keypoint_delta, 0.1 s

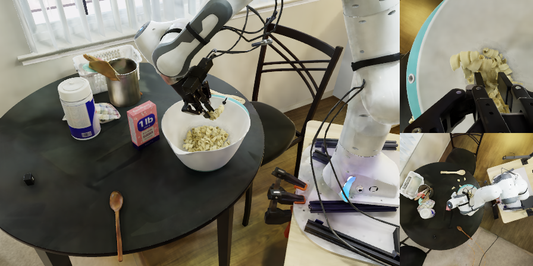R 25 677 914, 55 83 1, -48 33 -81, 23. Camera 839, 0 64 77, 100 0 0

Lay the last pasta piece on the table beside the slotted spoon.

R497442564483515491475511495
